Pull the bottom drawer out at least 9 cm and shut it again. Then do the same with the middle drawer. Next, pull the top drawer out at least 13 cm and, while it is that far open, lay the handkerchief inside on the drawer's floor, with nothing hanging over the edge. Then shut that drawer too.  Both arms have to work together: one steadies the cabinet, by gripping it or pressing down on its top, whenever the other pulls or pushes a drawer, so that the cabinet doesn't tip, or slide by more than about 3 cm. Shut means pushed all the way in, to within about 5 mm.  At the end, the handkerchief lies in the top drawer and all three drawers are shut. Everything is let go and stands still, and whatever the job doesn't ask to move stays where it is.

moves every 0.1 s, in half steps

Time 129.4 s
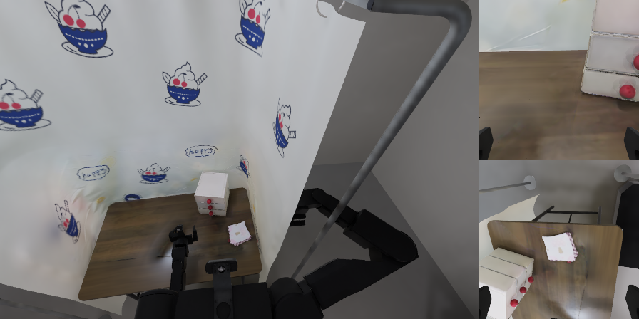C546 R551707364497596526509527404099e614657307 L416780380491536593600500510099e418777259

R518524498489502507490
R539550493479506514490
R561572491468516523483
R567582488462520527489
R570584484459524529483
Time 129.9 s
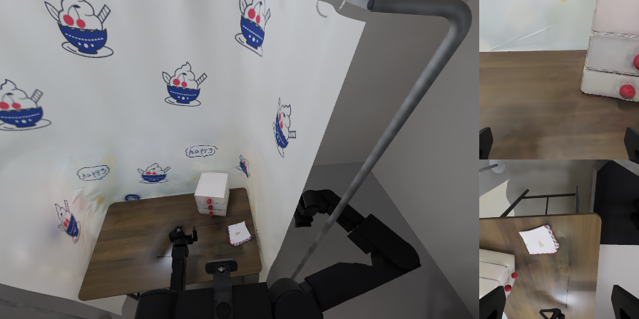C546 R559719361480598506504507400075e617664303 L416780380491536593600500510099e418777259

R572586480459526529489
R575590468459528529483
R576590460457530528489
R573588450459530529483
R571588444460532527489e514544475
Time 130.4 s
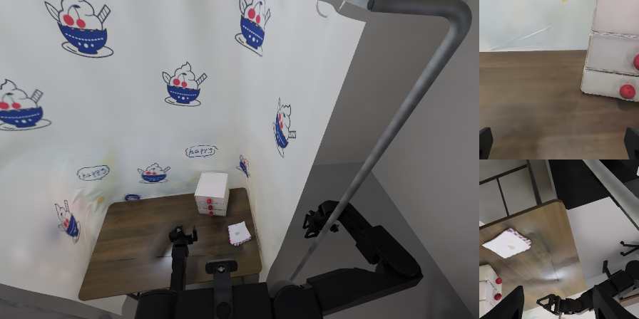C546 R572736352455588482491476403050e620672300 L416780380491536593600500510099e418777259

R568584434460534525483e513542471
R566584430462536521490
R556568431464538523483
R551568422460536521489
R544574410456534516483
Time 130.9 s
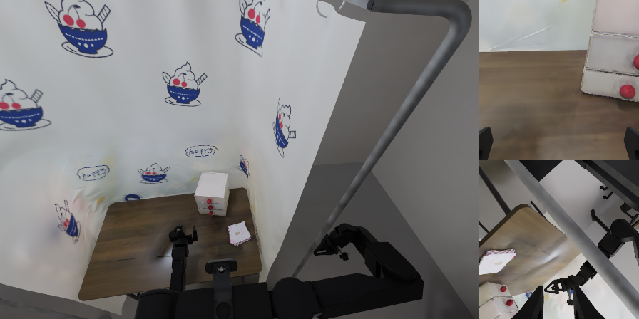C546 R584754334427562472477439424019e622680297 L416780380491536593600500510099e418777259

R534566411456536516490
R516558413456536516483
R504556414457534514489
R483548420456532518500
R469546423456530518500
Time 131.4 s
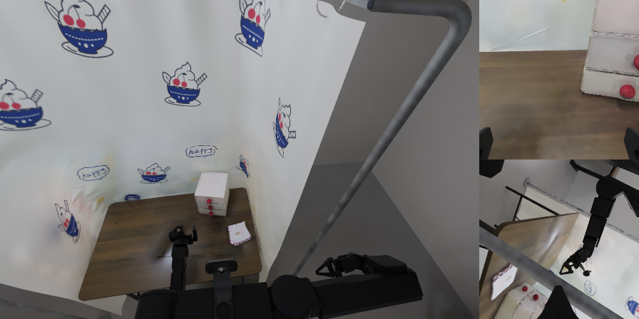C546 R583766316409537483473413458000e622686300 L416780380491536593600500510099e418777259

R447542437460528523500e494552518
R435536444462528527500e493562513
R417526461467534533500
R406524472469532533500
R401518481475530536500
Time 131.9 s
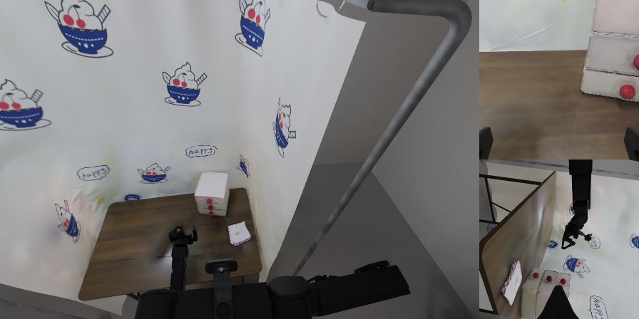C546 R569773308401514503486402488000e620700304 L416780380491536593600500510099e418777259

R399514487477532538500
R400512495483532539500
R399508505489534539500e480594472
R402504519493536539500
R403500532494540542500
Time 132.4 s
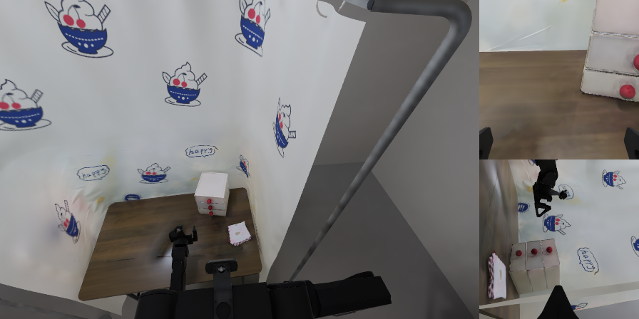C546 R544776311410481539521402501000e613724299 L416780380491536593600500510099e418777259

R402496544501540538500
R403494548501542536500
R409490552501544534500
R410488560501546530500
R414482569500548526500
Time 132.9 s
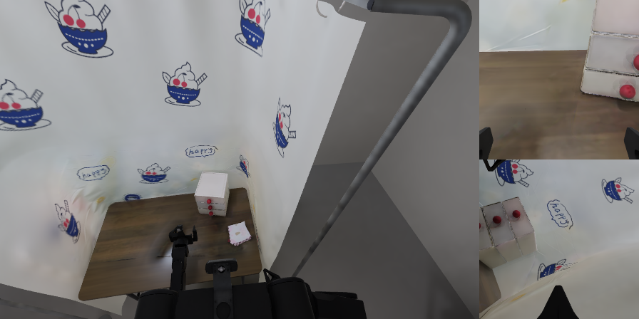C546 R523776326441461570543411487000e601748288 L416780380491536593600500510099e418777259

R417478573498546522500
R423474580496544520500
R427472582494542518500e409576462
R430470588491540515500e406568474
R434470591485540515500
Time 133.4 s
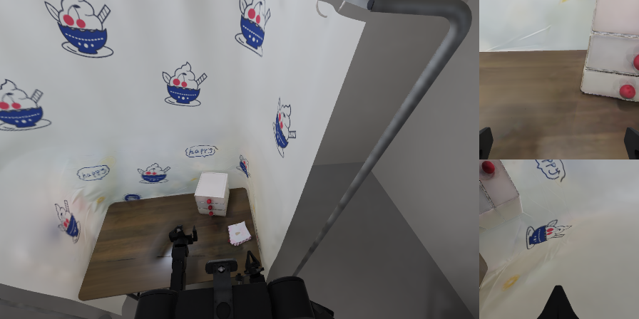C546 R506774345474462589546414476000e582765280 L416780380491536593600500510099e418777259

R435466595483534513500
R439456605485532513500
R444454610480528516500
R444458608476524518500
R447458606476520518500
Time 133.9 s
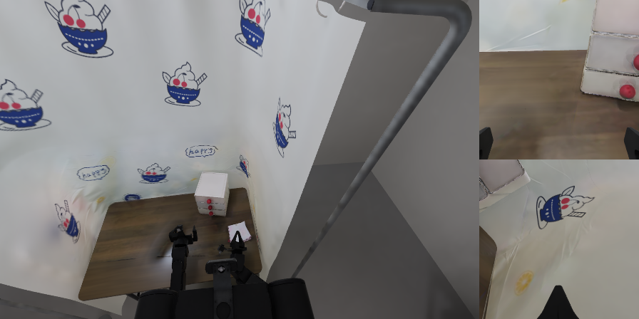C546 R491769373506485599548414484000e556775290 L416780380491536593600500510099e418777259

R446458608474518520500
R448460610472514522500
R452466612470510525500
R456470613468508525500 L513510511500502500500
R458472611465506527500e433460604 L526522522500506500500
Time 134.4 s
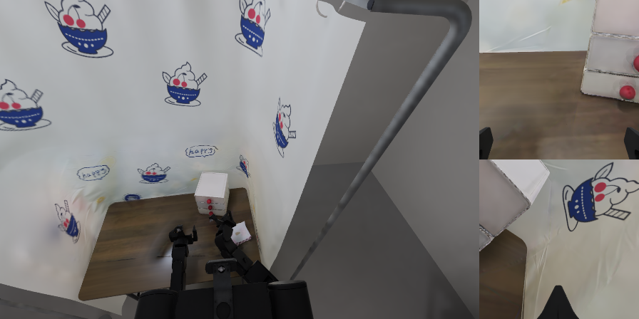C546 R480762397516514598564423501000e536773307 L416780380491535593600500510099e418777259

R458470611467506533500e440448607 L545540540500510500494
R460468613469504531500 L564550554500514500494
R460476609465502535500 L573558557498514498492
R463482605465500537500 L570560554496514500495
R471486602467498537500e474422592 L570562554496514500492
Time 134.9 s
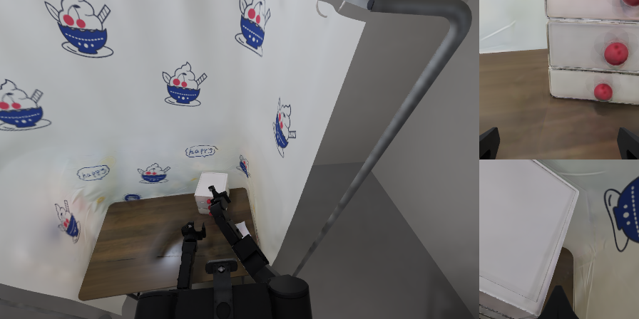C546 R468756425503552585588458522000e520757332 L430791393501534594600500499087e421778270

R475492598467496537500e492416592 L568560554498514500495
R486490593475494528500 L564554550498512500494
R494500588475494530500 L558550543496512500500
R488508571477494528500 L545540532496510500500e500494544
R482506563484496521500e493422552 L534528525498506500500e495494538
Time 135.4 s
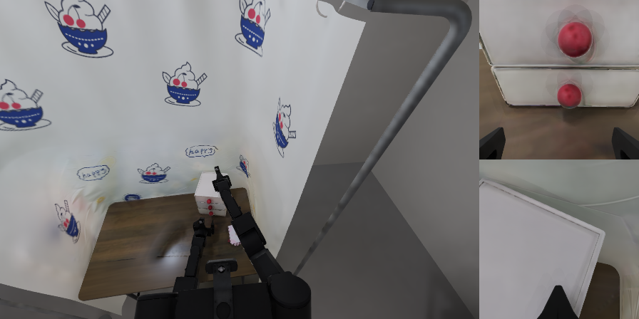C546 R463753446480566573594492533000e518740349 L443801403510534594599500490080e423777282

R485506535491498511500e499448534 L519516514
R505510514497500494500 L505508507
R504514500 L500502504
R502514498 L500500504
R500508498 L500500504
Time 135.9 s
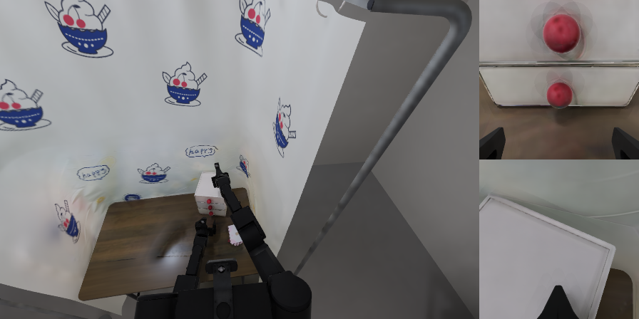C546 R462753449478567571594496534000e517734353 L445803403511534593599500489080e423777284

R500506498 L500498504
R502506500 L500498504
R502506500 L500498504
R504506500
R502504500
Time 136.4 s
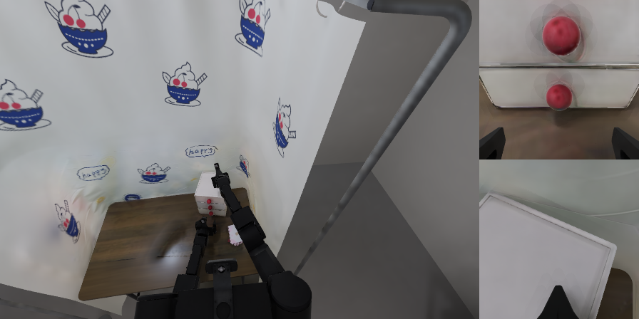C546 R462753449478567571594495534000e517734353 L445802404511534593599500488080e423776284

hold
hold
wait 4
R502518498499504506500 L503510516
R502536498497510510500 L507520535
R503548494493514513500 L510528551
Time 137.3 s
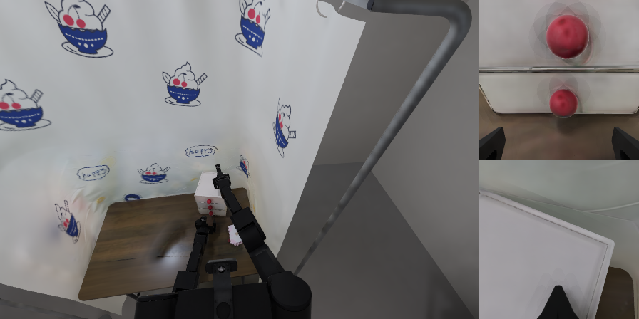C546 R464758450480567572595497530000e517735352 L444804409510533594599501489080e422775289

R497544494490512517500 L515532558
R487528493492512517500e494502497 L522530548496502500483
R483520492494512518500e492496501 L525526536496502500483
R486516495497508512500 L520518522496502498486
R490522495493510513500 L517516512e500490524
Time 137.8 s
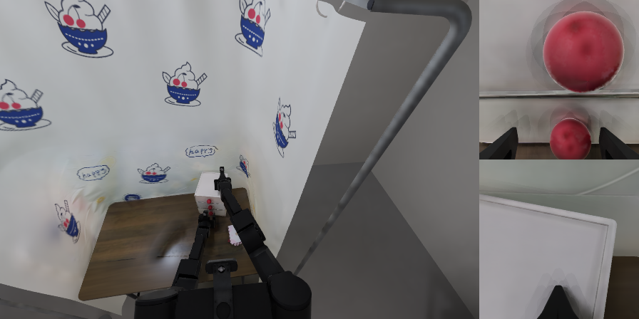C546 R464762450479565573598511519000e517736351 L445809419510534593599500489059e423772301

R491522493493508509500 L516508505e499494514
R491522489492502503500 L514504501
R491522489492500501500
R491520489492500501500
R491522489494500501500
R491520489494500501500
R491522489494500501500
R491520489494500501500
R491522489494498501500
R491520489494498501500
R493520489494500501500
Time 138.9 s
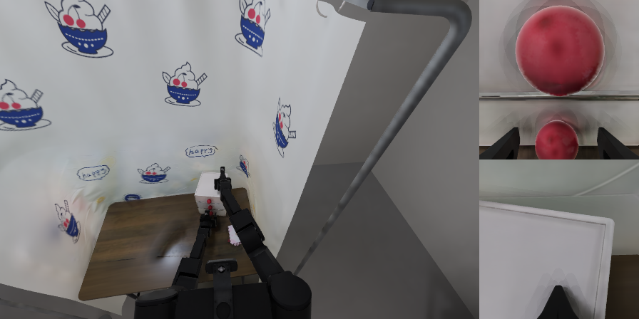C546 R464762450479565573598514516000e516736351 L447809419512534593599499488058e423771303

R493520489494500501500
R491520489494500501500
R491520489494498499500 L500500498500500500462
R491520489494498499500 L500500498500500502462
R493520489 L500500498500500502476
R493520489 L502500500500500500493
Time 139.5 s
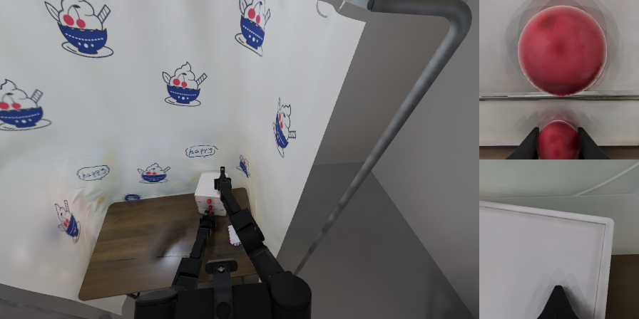C546 R464762450479565573598514516000e516736351 L447809419511534593599500488028e423771303

R493520489 L500500500500500500493
R493520489 L500500500500500500493
R493520489 L497500486
R493520489 L496500472
R493520489 L495500439
R493520489 L493500419
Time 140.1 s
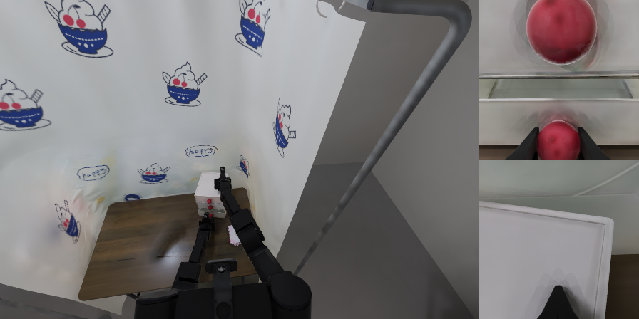C546 R464762450479565573598514516000e516736351 L446809413511535593599500488028e422773296

R493520489 L490500405
R493520489 L489500401
R493520489 L490500413
R493520489 L492500427
R493520489 L496498457
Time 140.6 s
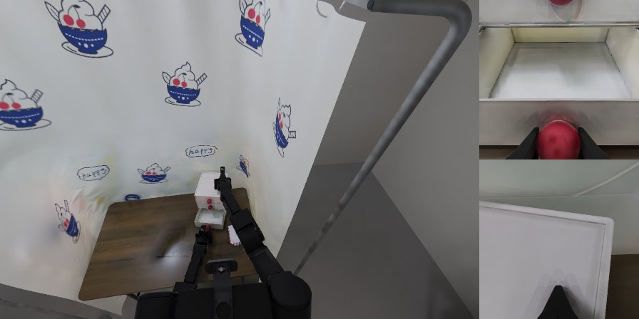C546 R464762450479565573598514516000e516736351 L444809395511534593599500488028e420777277

R493520489 L496502474
R493520489 L501502508
R493520489 L503502532
R493520489 L508500567
R493520489 L508502591
